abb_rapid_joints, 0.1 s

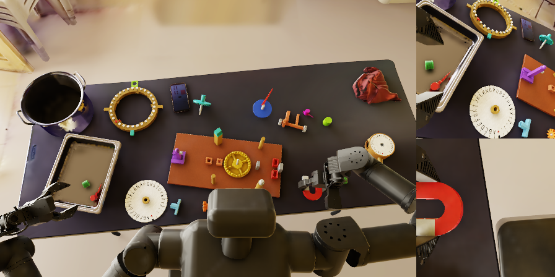R joints -63 -84 90 -110 44 -48 52, 273 -362 38, 0 1 -100, 6 100 1, 78. L joints 60 39 78 -102 13 -21 -84, 196 567 243, 52 -30 -80, -84 -35 -41, 72. Camera -47 52 1351, 39 2 -92, 1 -100 -2
T_ROB_R: MoveAbsJ [-62.6,-84.0,90.3,-109.5,44.4,-48.2,51.8], vmax, fine, tool0;
T_ROB_R: g_MoveTo 77.8;
T_ROB_L: MoveAbsJ [60.1,38.7,77.5,-102.2,13.3,-20.7,-83.7], vmax, fine, tool0;
T_ROB_L: g_MoveTo 71.8;

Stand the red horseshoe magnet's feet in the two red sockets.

T_ROB_R: MoveAbsJ [-66.9,-84.1,86.9,-109.5,38.0,-56.0,53.5], vmax, fine, tool0;
T_ROB_R: g_MoveTo 37.1;
T_ROB_L: MoveAbsJ [59.8,35.8,74.6,-112.3,13.1,-22.3,-81.2], vmax, fine, tool0;
T_ROB_L: g_MoveTo 33.9;
